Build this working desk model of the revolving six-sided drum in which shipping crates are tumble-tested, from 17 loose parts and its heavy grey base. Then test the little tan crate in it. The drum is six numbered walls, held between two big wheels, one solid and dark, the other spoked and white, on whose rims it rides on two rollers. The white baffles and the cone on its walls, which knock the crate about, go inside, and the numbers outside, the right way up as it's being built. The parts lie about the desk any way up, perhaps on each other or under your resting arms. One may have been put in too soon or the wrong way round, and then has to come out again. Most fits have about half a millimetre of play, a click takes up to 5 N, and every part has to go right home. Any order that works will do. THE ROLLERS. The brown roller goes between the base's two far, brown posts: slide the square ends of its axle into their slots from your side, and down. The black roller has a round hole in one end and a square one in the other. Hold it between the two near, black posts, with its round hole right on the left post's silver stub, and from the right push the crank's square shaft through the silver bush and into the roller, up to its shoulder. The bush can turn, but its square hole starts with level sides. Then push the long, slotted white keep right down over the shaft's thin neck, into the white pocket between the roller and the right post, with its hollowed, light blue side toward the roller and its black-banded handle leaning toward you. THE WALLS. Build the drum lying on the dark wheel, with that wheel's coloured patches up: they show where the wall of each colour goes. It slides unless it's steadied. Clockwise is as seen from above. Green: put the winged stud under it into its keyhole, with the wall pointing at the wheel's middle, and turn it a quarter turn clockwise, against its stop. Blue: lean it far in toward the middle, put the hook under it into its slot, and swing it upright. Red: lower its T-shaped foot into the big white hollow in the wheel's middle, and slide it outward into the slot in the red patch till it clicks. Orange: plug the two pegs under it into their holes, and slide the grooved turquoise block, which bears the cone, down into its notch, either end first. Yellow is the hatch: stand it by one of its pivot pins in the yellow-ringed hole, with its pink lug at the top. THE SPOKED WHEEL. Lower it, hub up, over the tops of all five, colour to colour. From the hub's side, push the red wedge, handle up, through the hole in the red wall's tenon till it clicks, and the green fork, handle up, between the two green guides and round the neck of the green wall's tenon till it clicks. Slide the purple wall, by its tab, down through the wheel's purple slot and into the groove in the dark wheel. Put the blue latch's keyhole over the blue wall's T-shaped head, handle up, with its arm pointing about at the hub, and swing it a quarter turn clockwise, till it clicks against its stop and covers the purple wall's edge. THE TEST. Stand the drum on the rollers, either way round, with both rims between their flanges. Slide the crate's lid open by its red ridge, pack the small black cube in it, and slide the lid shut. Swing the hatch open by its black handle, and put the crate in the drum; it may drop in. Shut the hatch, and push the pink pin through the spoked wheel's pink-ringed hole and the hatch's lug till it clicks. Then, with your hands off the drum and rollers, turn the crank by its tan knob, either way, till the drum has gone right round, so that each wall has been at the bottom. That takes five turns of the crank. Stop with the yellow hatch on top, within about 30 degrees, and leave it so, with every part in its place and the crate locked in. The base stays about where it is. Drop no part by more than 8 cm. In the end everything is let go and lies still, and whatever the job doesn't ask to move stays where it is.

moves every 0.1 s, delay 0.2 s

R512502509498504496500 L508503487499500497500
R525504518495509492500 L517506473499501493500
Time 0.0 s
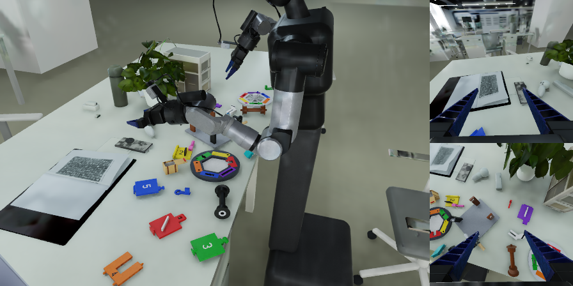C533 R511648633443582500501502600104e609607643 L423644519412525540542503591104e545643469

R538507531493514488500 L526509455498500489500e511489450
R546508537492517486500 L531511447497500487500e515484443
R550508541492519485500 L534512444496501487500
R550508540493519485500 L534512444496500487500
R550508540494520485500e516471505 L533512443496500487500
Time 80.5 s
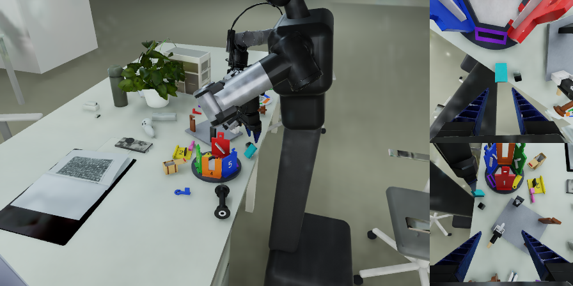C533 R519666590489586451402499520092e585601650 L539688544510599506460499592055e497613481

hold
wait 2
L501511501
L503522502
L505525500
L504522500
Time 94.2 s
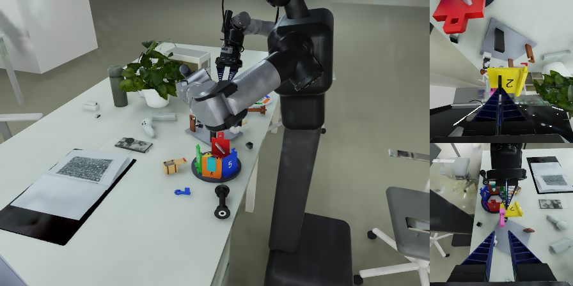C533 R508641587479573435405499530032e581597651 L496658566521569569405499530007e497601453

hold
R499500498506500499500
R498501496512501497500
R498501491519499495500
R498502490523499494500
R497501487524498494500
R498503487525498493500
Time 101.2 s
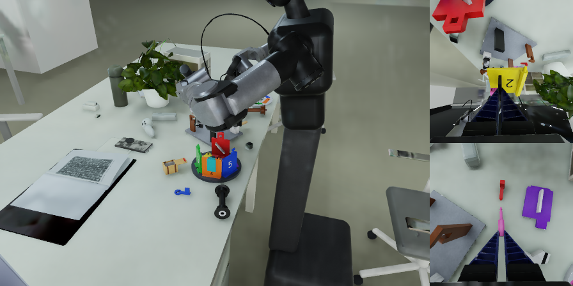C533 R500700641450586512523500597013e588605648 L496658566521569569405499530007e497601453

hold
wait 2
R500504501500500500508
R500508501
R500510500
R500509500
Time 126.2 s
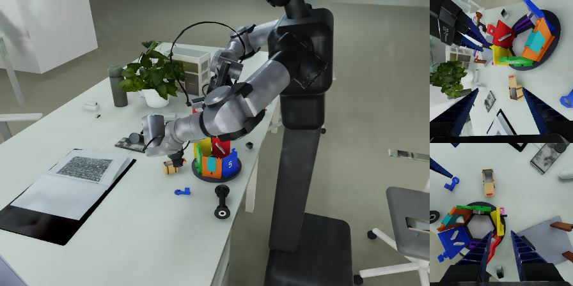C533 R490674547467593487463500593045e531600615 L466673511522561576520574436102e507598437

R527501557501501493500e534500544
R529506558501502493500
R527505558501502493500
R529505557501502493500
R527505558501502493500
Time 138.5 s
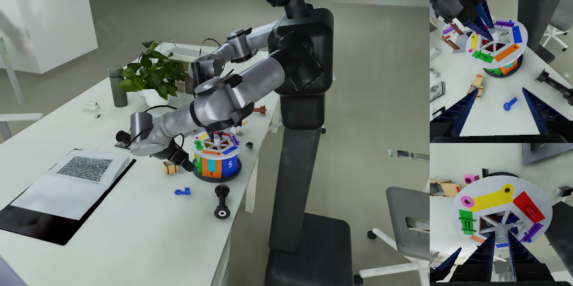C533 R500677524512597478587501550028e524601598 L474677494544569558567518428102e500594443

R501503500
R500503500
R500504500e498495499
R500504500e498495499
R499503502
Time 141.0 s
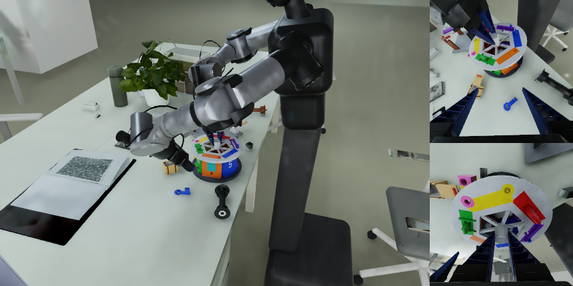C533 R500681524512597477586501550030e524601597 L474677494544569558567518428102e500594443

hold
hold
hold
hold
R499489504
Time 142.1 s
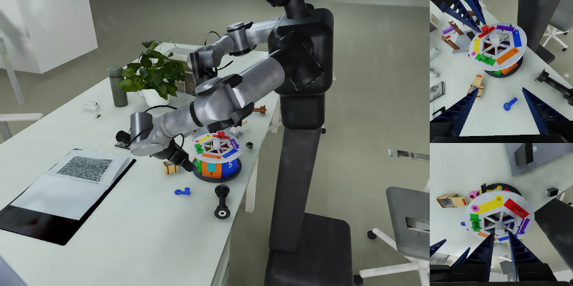C533 R497668536509598480595498532032e525595608 L474677494544569558567518428102e500594443

R488510558506533500500
R488512558505533500500e524507534
R488513558505533500500e525509530
R488512558504534501500
R487511558503533502500
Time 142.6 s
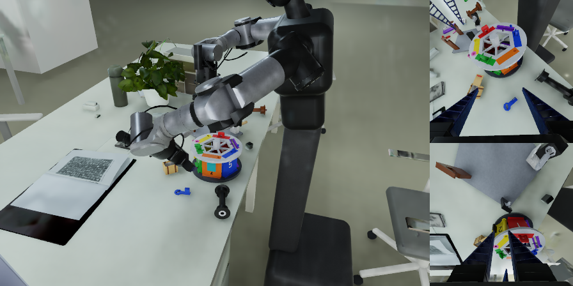C533 R489674567500599488595496470032e535594626 L474677494544569558567518428102e500594443

R487511558502533503500
R487512558502534503500
R487514559501534503500
R486517560501534504500
R486518561501534505500e520514508
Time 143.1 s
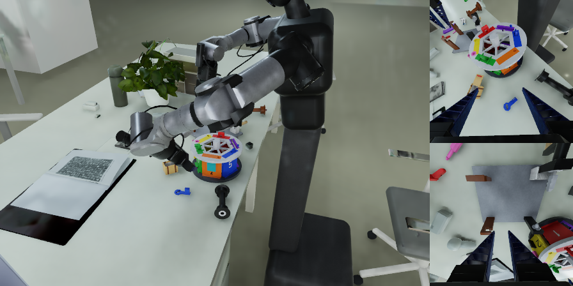C533 R482680597491599496560502420032e546596637 L474677494544569558567518428102e500594443

R487518560500534505500e518516505
R487519559498534505500
R486518561498534506500
R486518562498534507500
R486519561498534507500
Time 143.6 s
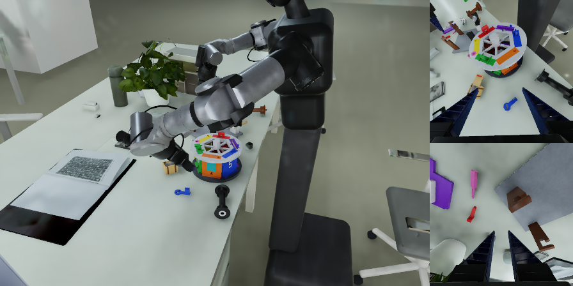C533 R475690629481598504502504400032e554601640 L474677494544569558567518428102e500594443

R491514542498524505500
R495508525498514503500
R496503509499506502500
R497500502e500505497
R498499498
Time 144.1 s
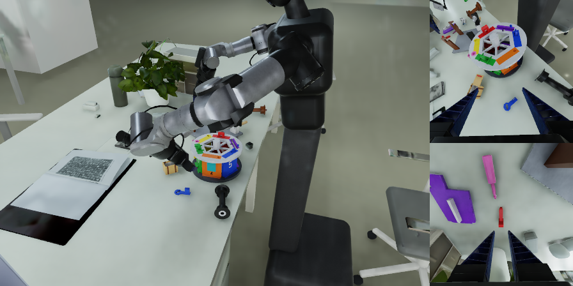C533 R471696648476597509466501406032e554605639 L474677494544569558567518428102e500594443

R498500497
R499500498
R498499498
hold
hold
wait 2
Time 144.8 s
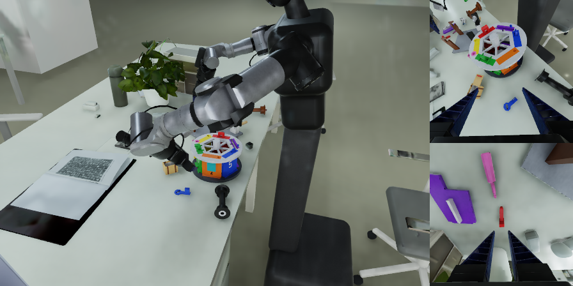C533 R471696648476597509466500406032e554606638 L474677494544569558567518428102e500594443

hold
R499506500
R498512501
R498515502
R498514503
R498513502
R499512502
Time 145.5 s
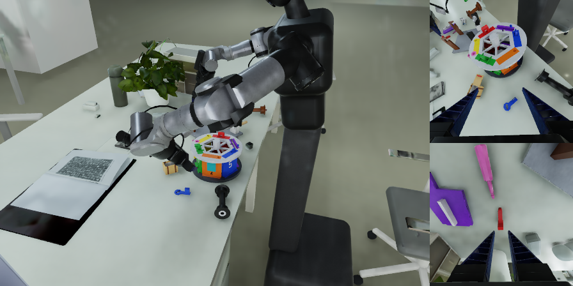C533 R469701648476597509466500406032e552608635 L474677494544569558567518428102e500594443

R499511502
R499510502
R500506502
R501503502500500500468
R501501501500500500468
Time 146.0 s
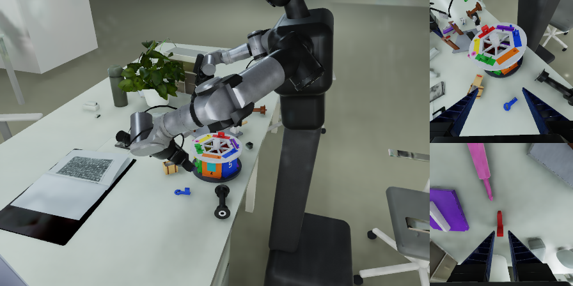C533 R468705648476597509466500406032e550610632 L474677494544569558567518428102e500594443

R501501501500500500482
R501501501500500500487
R501501501500500500487
R502501501500500499487
R502495501
R501489501
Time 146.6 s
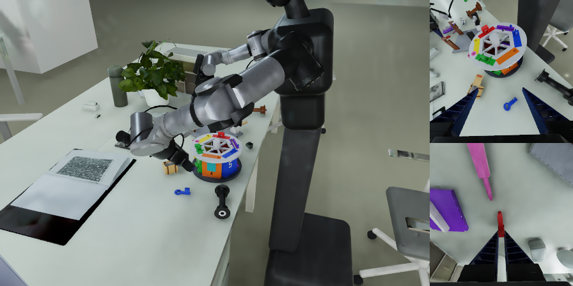C533 R468705648475597509466500406014e550610632 L474677494544569558567518428103e500594443

R499485500
R499484499
R498483500
R498489500
R498495500
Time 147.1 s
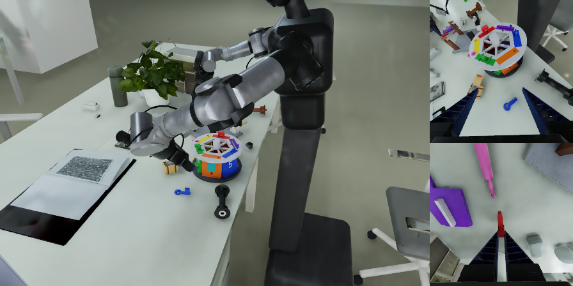C533 R469699648477597509466501406014e551608634 L474677494544569558567518428102e500594443

R499498500
R499499500
hold
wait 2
R502488489500496500490 L503498502503505506460
R505477477500491499490 L505497503506510512460
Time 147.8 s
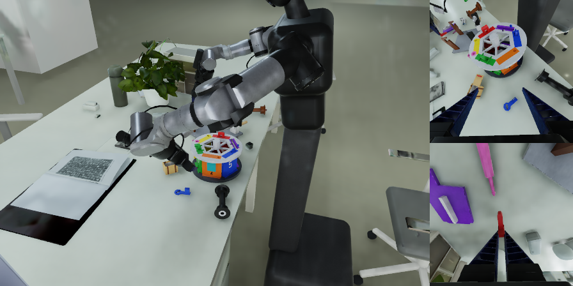C533 R469698648476597509466500406014e552606637 L474677494544569558567518428103e501593441

R508464464500486498490 L510496505508516518460
R512458456500483497490 L512496507510520523460
R512457450500481498490 L514494509510523524460
R512460448500480499490 L515494508509523523460
R514471443500478498490 L514494509509523523473
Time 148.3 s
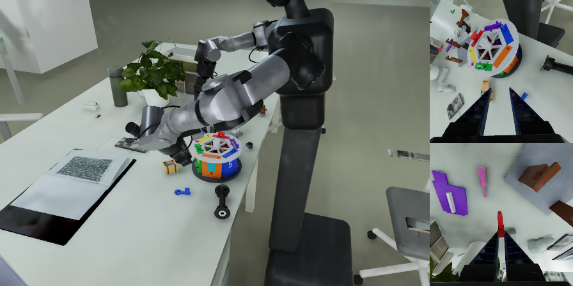C533 R474681631479598504489502401014e556601641 L477675496536575556531547417027e506588433

R514480439500476498490e495503496 L514495508508523523490
R516489436500476498490e492510492 L514494508507523523500
R516492434499476499490 L513494508506524523500
R517494435499475499490 L513494508505525522500
R518495435499475499490 L513494508505525522500
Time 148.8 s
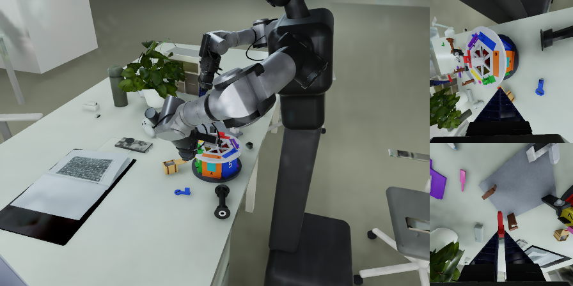C533 R481671600482598496530501405014e553599640 L483672499525581553471558424000e513581426

R518496435499475499490 L513495508504525522500
R518496435499475500490 L514496507504525522500
R518496435498475501490e481515475 L513496508503525522500
R518496436498475501490e481516471 L513498507502525521500
R518495436498476501490 L514498509501526521500
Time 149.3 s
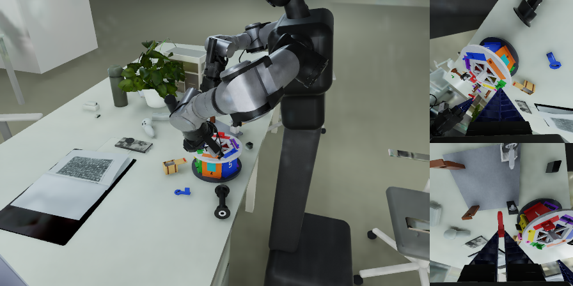C533 R491669568486598487569500427014e544603631 L488670502513586549421539453000e516576423

R517495437498476502490 L514500508500526521500
R517500437498476502490 L514507508500527520500
R517506438498477502490 L514515507499527520500
R512511458499484501490e492512471 L512515506499519513500
R506513478499491501490e499512483 L510510505500511507500
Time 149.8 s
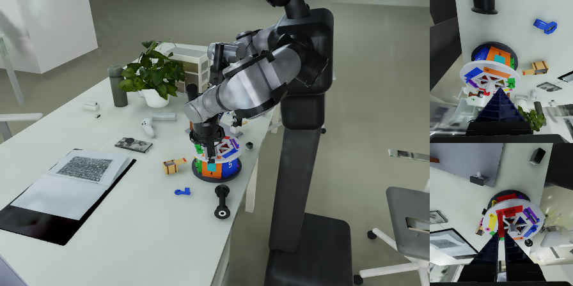C533 R500668533491597477594500465014e535608616 L494674506501589545400500502000e518575422

R502509493 L504505502500504503500
R502503497 L504502501
hold
hold
hold
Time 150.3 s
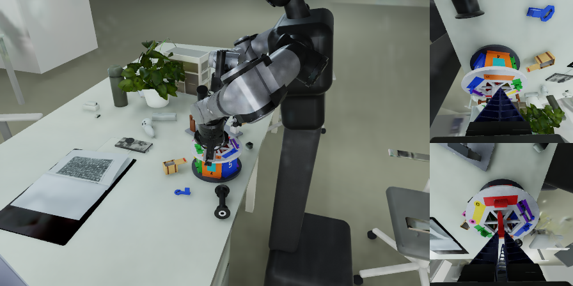C533 R501671529492597476596501470014e534611610 L495675507500589545400496508000e517577422

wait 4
R500502500 L500503499
R500503500500501499490 L500505499
R500503500 L499506498
R500503500 L499505498
R501503499 L499505498499501500500
R501503499500500499490 L499504499
R500502500 L498504499
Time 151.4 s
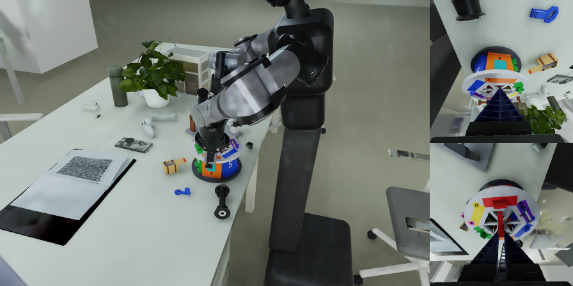C533 R501672529492597476595500469014e534611610 L496678507500590544400496509000e517578423

R500502500 L498503499
L499503499
R501503500 L499504499
R500504500 L499504499
R500504500 L499504500
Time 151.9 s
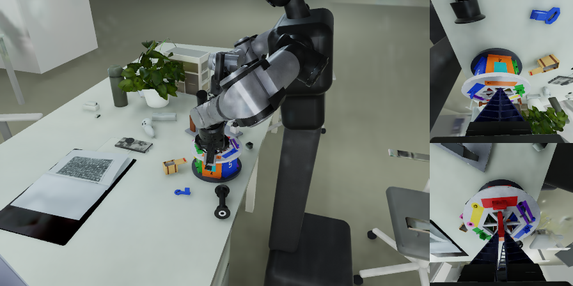C533 R501673529493597476595499469014e534612610 L496680506501590544401496509000e517580423

R500504500 L499504500
R500504500 L499504499
R500504500 L498504499
R500503500 L499503499
L499503499
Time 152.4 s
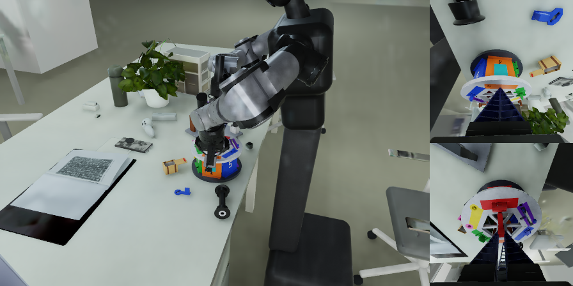C533 R501675529493597476595499469014e534612609 L496681507501590544401496509000e517581423

L499502499
L499502499
L499502499
L499502499
L499502499
L499502499
L499502499
L499502499
L499502499
L499502499
L499502499
L499502499
R500504500 L499502499
R500508500 L499502499
R501507500 L499502499
R502504502 L499502499
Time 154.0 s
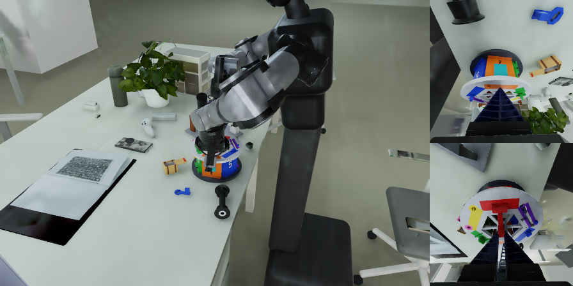C533 R501677529493597476595499469014e535613610 L496681507501590544401496509000e517581423

R502503505 L499502498
R501502505 L499502499
R501500504 L499502499
R502500506 L499502498
R502500507 L499502498
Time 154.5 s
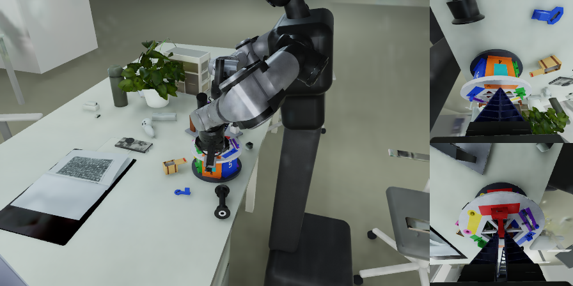C533 R502678530493597476595499470014e536614611 L496681507501590544401496509000e517581423

R502501506 L499502498
R501501506 L499502498
R502501507 L499502498
R502501507 L499502498
R502501506 L499502498
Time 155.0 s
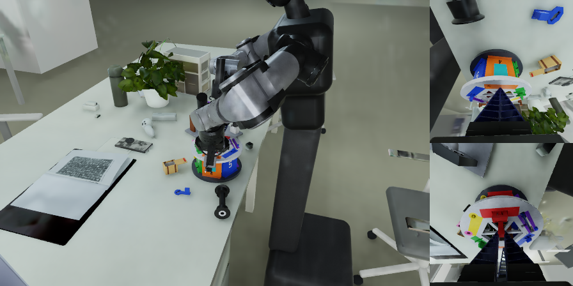C533 R502678532493597475595499470014e537614613 L496681507500590544401496509000e517581423

R502501506 L499502498
R502501506 L499502498
R502501507 L499502498
R502501507 L499502498
R502501507 L499502498
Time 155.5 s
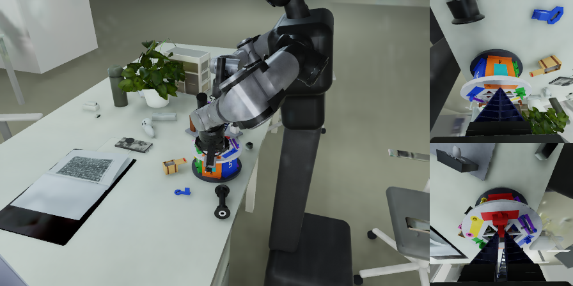C533 R503678534493597475595499470014e538614614 L496681507500590544401496509000e517581423

R502501506 L499502498
R502501506 L499502498
R502501506 L499502498
R501501505 L499502498
R501501504 L499502498
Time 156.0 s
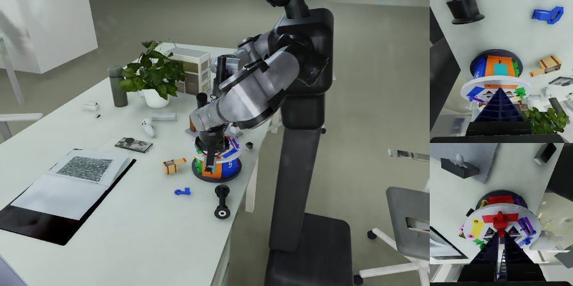C533 R503678536493597475595499470014e539614616 L496681507501590544401496509000e517581423

R501501504 L499502498
R501501504 L499502498
R501501504 L499502498
R501501503 L499503498
R500501502 L499503498
R500501502 L499502498
R500501502 L499502497
R500501502 L499502497
L499502497
L499502497
L499502497
L499502497
L499502497
L499502497
L499502497
R500501501501501499515 L499492497
R500501501501501499515 L499482497
R501489503500500500512 L498480500
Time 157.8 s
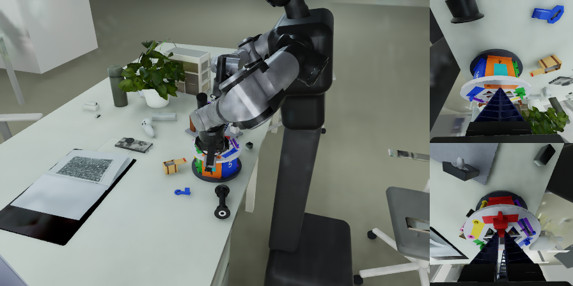C533 R504678537493597476595499469015e539613617 L496681506501590544400497509000e517580423

R501475501 L498484502
R506472519501507500500 L498492501
R513476534502514498500 L497496501
R520490548503519497500 L498499500
R523501554504522497500 L498499500
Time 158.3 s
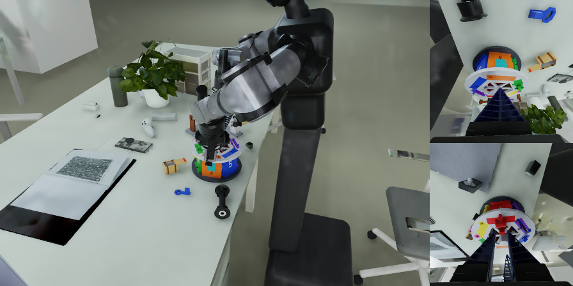C533 R507671547494598480591497459027e543610624 L496675506501590544400497509000e518576422

R526507557505523497500e542501533 L498499500
R525506555504523498500e545499531 L498499500
R525506555504523498500 L498499500
R524507557504523499500
R524507556504523500500
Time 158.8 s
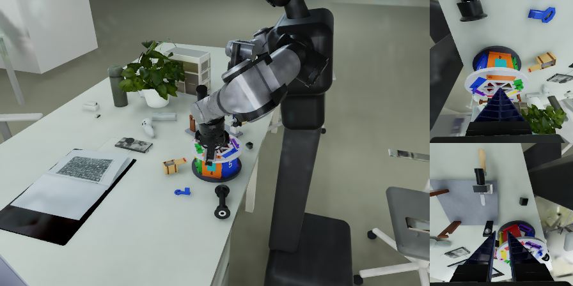C533 R520674578494600492566499425027e563606641 L496675506501590544400496509000e518576422

R525507557504524500500
R524507556504524501500
R524508557505523501500e550476511
R524508557505523502500e547473507
R524508557504524503500
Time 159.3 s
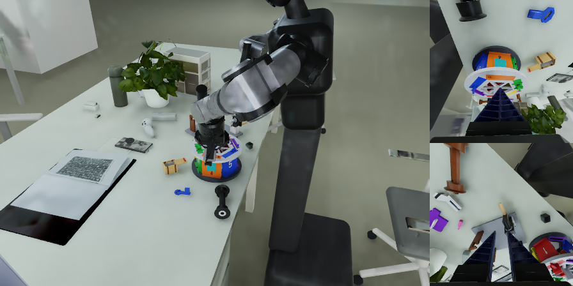C533 R532678608493600505528507404027e587594652 L496675506501590544401496509000e518576422

R525508558504524503500
R524508560505524503500
R524508560505524504500e523471497
R524509560505524504500e521478495
R525509560505524505500
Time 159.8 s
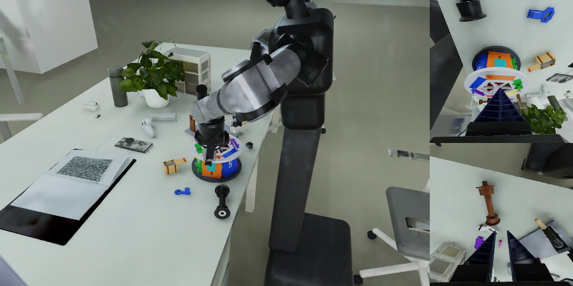C533 R545683639491598516484515402027e603577653 L496675506500590544400496509000e518576422

R524508561505523506500
R525509561504523506500e525503491
R524509562505524507500e533518488
R525508562505525508500
R524508561505524508500
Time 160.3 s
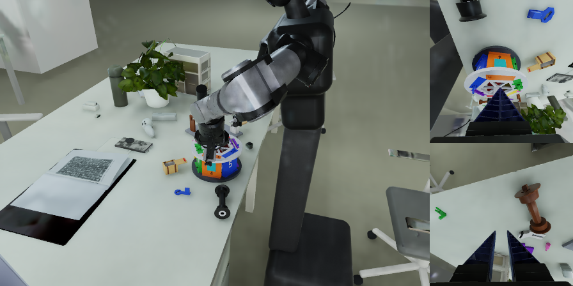C533 R558687670492596528444519419027e614574649 L496675506500590544400496509000e518576422

R524508562505524509500e528537481
R523508561505524510500e525544479
R522507563505524511500
R521507563505523512500
R523508562505523512500e497544486
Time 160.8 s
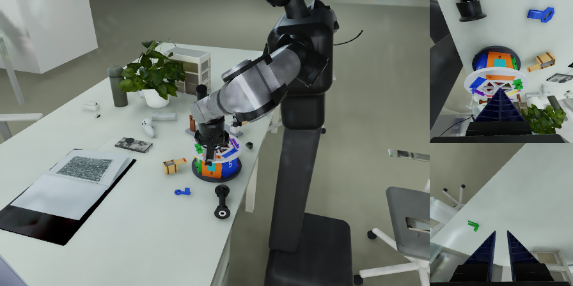C533 R570692701492591540414514450027e624590642 L496675506500590544400496509000e518576422

R524509561505523512500e490548486
R516506543503518510500
R508501528503510507500
R501501512501504504500
R500501503e498508497
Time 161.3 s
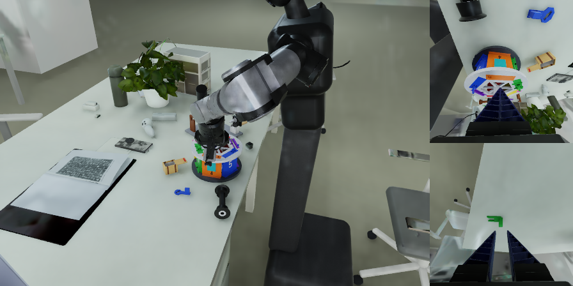C533 R580695726491587549402502479027e621604639 L496675506500590544400496509000e518576422

R497500500e499507497
R497501500
R496500500
R497500500
R498501499
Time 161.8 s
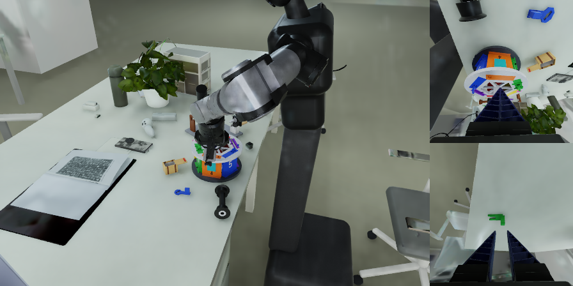C533 R581695727491587549402501481027e620606638 L496675506500590544400496509000e518576422

hold
hold
hold
hold
hold
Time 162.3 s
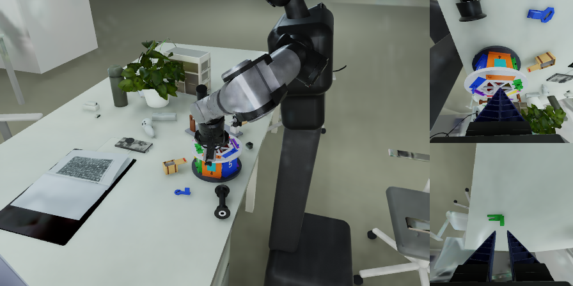C533 R580695727491587549402500481027e619606638 L496675506500590544400496509000e518576422

hold
R499505503
R499510506
R500514506
R501515505
R501509503
R502508502
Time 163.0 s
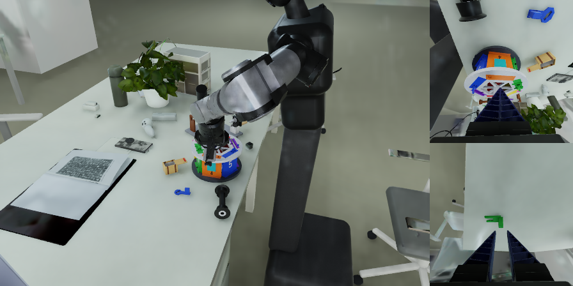C533 R579699729490586549402500480027e616608639 L496675506500590544400496509000e518576422

R501509504
R501511504
R501510504
R502508502
R502504500500501500472
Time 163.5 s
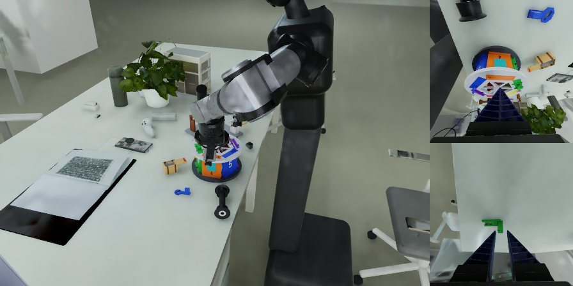C533 R578703732490586549402500481027e611611640 L496675506500590544400496509000e518576422

R502502499500501500472
R501501499500500499485
R502501499500500499489
R501501499499500500489
R501501499499500500489
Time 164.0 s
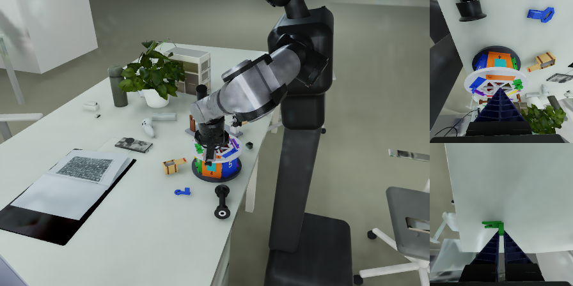C533 R579704732491586550402500481011e610611640 L496675506500590544400496509000e518576422

R502495500
R502489500
R501484501
R499482502
R499483502
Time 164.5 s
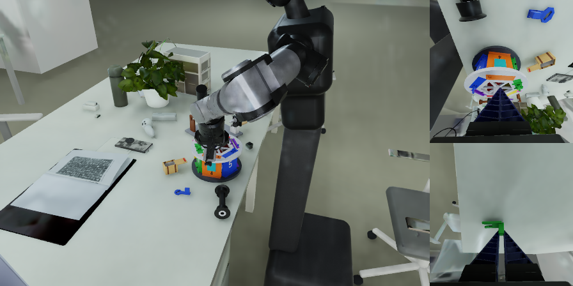C533 R579701731491587549402500482011e612610640 L496675506500590544400496509000e518576422

R499489502e505499498
R499495502e501503498
hold
R498498501
R499498501
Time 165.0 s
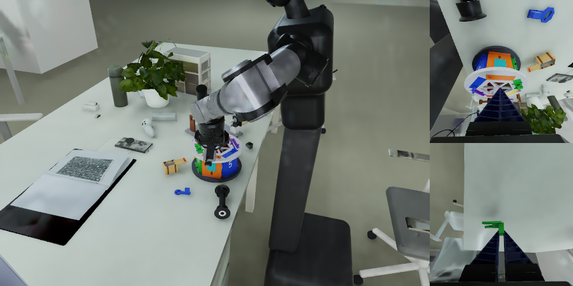C533 R579697731491587549402500481011e615608640 L496675506500590544400496509000e518576422

R499499501
hold
hold
R493496486499495497490
R486494471497490495490
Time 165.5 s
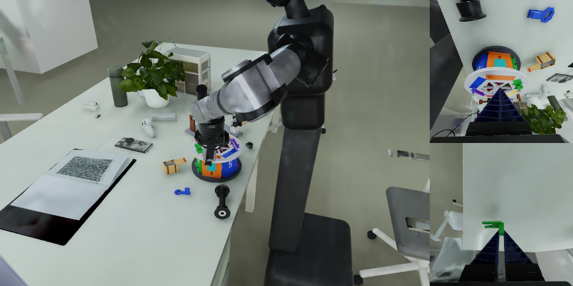C533 R579697731491587549402500481012e616607639 L496675506500590544400496509000e518576422

R477490455495483493490
R473488445494479491490
R470487440494477491490
R470488440494477492490e512489497
R471489439493477493490e509493497
